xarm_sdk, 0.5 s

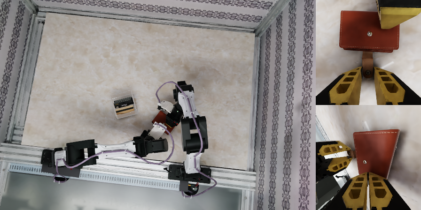R 223 -187 31, -50 28 -82, 70 -42 -58, 0. L 161 -120 13, 41 -21 -89, -47 -88 -1, 20. Camera 55 -150 1451, 18 2 -98, 11 -99 0
right.set_servo_cartesian([222.8, -187.2, 31.1, -144.8, 0.5, 59.8])
right.set_gripper_position(0)
left.set_servo_cartesian([160.7, -120.2, 13.2, -179.5, -27.3, -28.0])
left.set_gripper_position(187)

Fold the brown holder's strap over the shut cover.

right.set_servo_cartesian([223.0, -186.9, 30.1, -144.9, 0.5, 59.9])
left.set_servo_cartesian([171.6, -128.2, 40.4, -179.4, -27.1, -30.6])
left.set_gripper_position(171)
